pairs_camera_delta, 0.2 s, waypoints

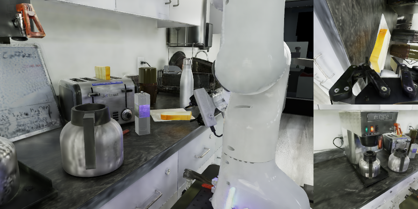R 139 38 974, -53 31 79, -30 -94 17, 54. Camera 313, 0 -97 -23

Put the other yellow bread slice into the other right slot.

position x=-14 y=+10 z=+18 rotation rx=-1.4 ry=+0.0 rz=-0.2 grip=-1
